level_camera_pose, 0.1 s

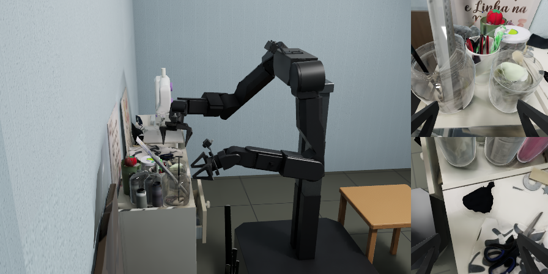R -140 699 1837, -11 85 -52, -99 -5 12, 99. L -43 714 1565, -93 36 -9, -10 -1 100, 99. Camera 804, 0 34 94, 100 0 0
R465675709489585448401495512099 L489678641407536491490499600099

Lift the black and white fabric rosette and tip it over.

R464676707494586450400498509099
